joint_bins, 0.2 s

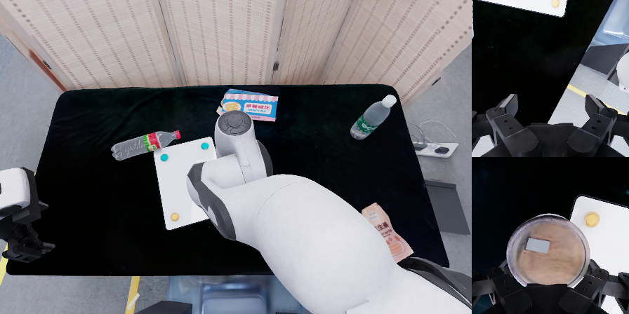R joints 35 23 -6 -121 8 145 123, 508 35 86, 0 4 -100, -57 82 3, 81. L joints 18 -41 10 -153 7 111 37, 284 409 308, -3 -2 -100, -86 -51 3, 85. Camera 245 -6 859, 39 4 -92, 8 -100 -1

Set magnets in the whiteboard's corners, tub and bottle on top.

134 135 130 140 127 123 136 124 128 128 128 128 128 128 128 255
